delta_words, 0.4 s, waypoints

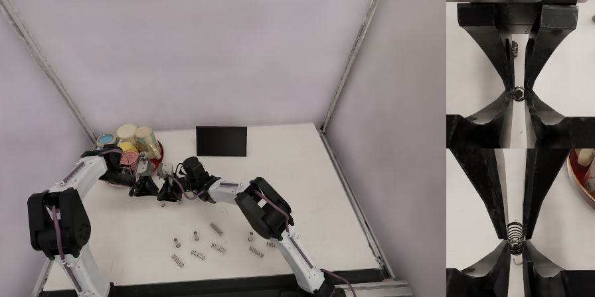R -264 780 455, -97 24 -6, -6 2 100, 14. L -270 744 455, 84 54 4, 7 -3 -100, 15. Camera 859, -2 75 66, 100 3 0

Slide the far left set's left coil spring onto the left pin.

R down 9 tipnear 1 tipright 1 close 14 L down 10 away 1 tipnear 2 close 2
